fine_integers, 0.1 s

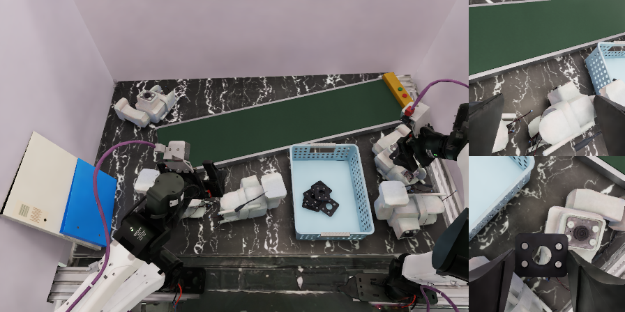R 325 -332 170, 55 47 -70, 70 -71 8, 53. L 223 195 231, 92 -27 -28, -18 -93 31, 92. Camera -182 65 968, 52 7 -85, 5 -100 -5
32492,-33238,16978,-24762,-10752,-10951,5314,22291,19507,23127,22605,507,16118,9200

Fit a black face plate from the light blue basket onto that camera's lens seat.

33420,-35181,16440,-24772,-9552,-11114,4608,22294,19507,23157,22596,506,16127,9200
